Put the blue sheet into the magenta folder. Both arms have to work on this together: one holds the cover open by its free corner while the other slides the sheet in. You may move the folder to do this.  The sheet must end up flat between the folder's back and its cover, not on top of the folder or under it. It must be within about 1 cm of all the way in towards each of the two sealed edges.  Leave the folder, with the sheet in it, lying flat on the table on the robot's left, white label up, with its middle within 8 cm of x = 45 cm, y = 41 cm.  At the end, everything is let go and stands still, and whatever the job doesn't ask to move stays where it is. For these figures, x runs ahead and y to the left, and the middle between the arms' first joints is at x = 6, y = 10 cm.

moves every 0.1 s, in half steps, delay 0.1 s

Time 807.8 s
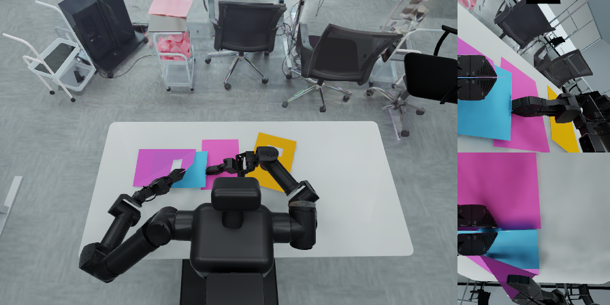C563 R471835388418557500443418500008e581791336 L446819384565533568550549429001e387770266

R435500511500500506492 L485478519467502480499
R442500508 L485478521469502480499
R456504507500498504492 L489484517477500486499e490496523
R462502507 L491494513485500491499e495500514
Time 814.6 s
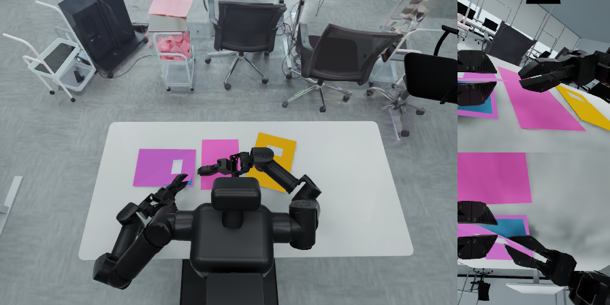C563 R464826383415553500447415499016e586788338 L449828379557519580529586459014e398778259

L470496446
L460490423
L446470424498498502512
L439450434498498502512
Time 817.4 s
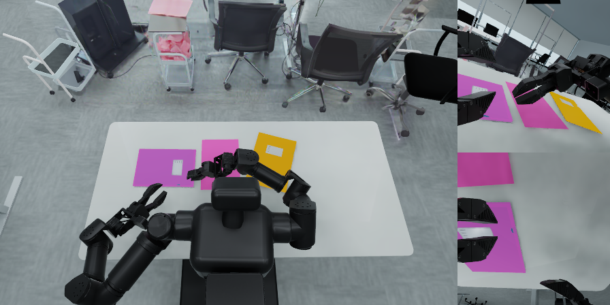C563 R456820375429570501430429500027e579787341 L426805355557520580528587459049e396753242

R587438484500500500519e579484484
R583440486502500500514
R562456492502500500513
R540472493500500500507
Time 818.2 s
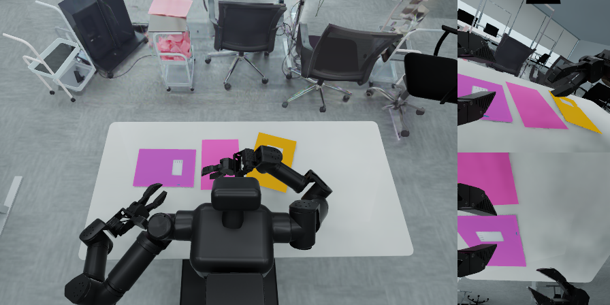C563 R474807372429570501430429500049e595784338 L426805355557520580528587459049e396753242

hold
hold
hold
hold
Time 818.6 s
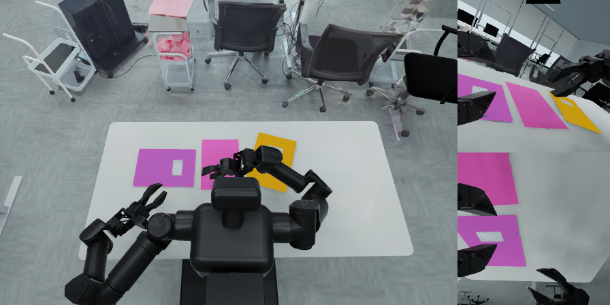C563 R474807372429570501430429500049e595784338 L426805355557520580528587459049e396753242

hold
hold
hold
hold
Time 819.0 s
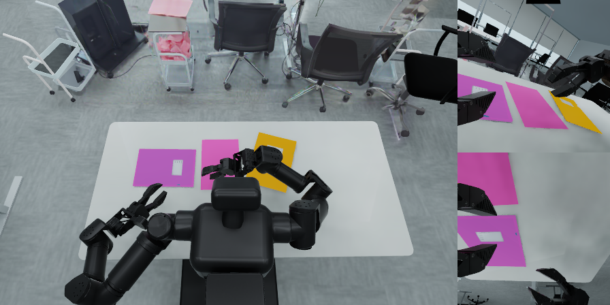C563 R474807371429570501430429500049e595784338 L426805355557520580528587459049e396753242

hold
hold
hold
hold
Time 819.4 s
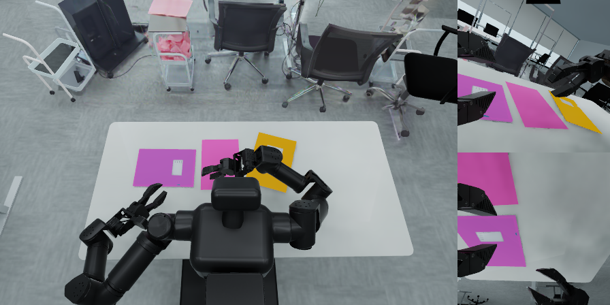C563 R474807371429570501430429500049e595784338 L426805355557520580528587459049e396753242

done
